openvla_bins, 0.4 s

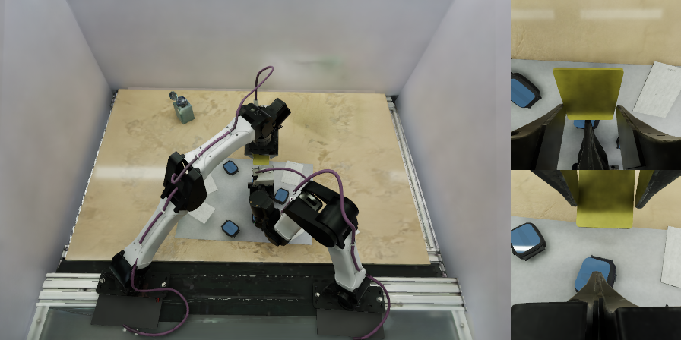R 13 34 1058, -7 -74 67, 100 -4 6, 0. L 19 -52 1049, 2 13 99, 100 2 -2, 53. Camera 966, 2 -50 -86

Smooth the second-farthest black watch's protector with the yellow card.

134 131 98 124 135 130 0 129 126 124 130 131 126 37
